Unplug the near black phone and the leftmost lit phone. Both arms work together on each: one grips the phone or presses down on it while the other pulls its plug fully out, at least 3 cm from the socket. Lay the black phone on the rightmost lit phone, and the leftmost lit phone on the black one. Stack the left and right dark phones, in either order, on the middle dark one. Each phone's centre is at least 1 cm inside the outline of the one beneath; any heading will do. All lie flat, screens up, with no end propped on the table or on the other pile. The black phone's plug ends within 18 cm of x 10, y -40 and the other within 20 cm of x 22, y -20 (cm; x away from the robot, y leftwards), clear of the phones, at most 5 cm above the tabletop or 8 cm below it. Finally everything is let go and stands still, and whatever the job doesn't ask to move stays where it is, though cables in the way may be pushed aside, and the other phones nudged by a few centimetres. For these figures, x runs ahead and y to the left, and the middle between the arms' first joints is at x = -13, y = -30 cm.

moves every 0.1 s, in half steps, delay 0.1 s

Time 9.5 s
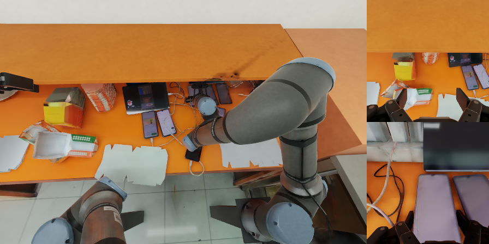C561 R527690402492569572599500512076 L393585321496587549600501508087

R499488498500500500485
R502478499500500500485
R504470500500500500485
R512468501
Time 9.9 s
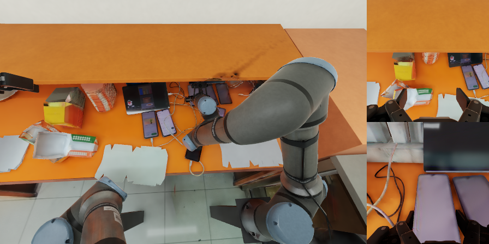C561 R527689402492569572599500512076 L393585321496587549600501508087

R519468502
R526470503
R530470503
R523478502
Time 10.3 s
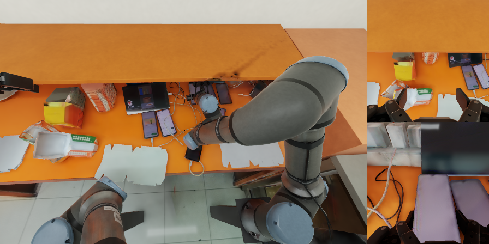C561 R529685403492569572599500512076 L393585321496587549600501508087

R516484501
R509490500
R504494500
R502496499
